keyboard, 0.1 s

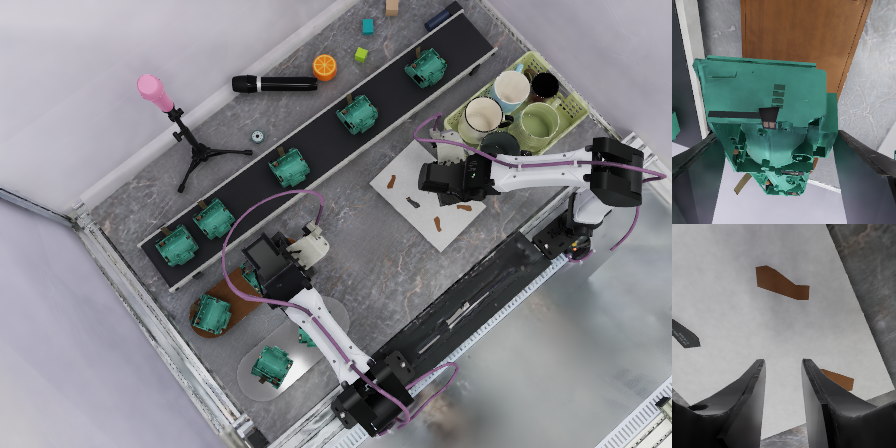R 257 1353 339, -9 93 35, 96 -1 28, 23. L -149 1271 140, -13 94 31, 67 31 -67, 65. Camera 1402, 0 98 19, 100 0 0

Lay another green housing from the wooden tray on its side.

L> d10 w6 i3 q2 l1 x19
